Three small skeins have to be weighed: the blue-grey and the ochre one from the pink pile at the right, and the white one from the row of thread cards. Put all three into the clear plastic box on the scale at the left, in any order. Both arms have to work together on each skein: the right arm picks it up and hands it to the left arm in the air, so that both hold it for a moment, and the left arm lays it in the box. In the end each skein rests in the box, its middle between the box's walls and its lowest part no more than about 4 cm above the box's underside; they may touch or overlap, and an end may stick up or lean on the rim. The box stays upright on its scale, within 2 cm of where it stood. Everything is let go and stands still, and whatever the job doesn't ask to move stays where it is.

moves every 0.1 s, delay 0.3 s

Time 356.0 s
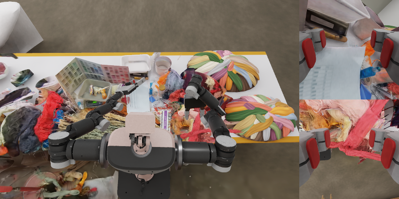C563 R588814374516597483599483500090e605743354 L479838472549542576581446478104e415756349

L500500500
hold
hold
hold
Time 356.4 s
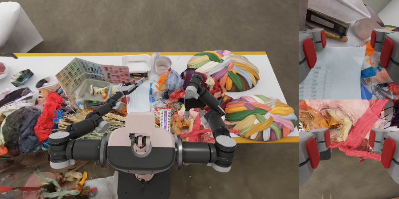C563 R588814374516597483599483500090e605743354 L479838472549543576581446478104e414758348

L495495490504502505500
L491488480508505510500
L499493476508507511500e512460515
L498499486507505510500
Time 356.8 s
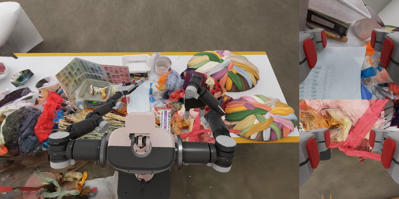C563 R588814374516597483599483500090e605743354 L477839472548543577582448478103e415755349

L495503493506503507500
L496503494505503506500
L497504494504503506500
L497503495504502505500
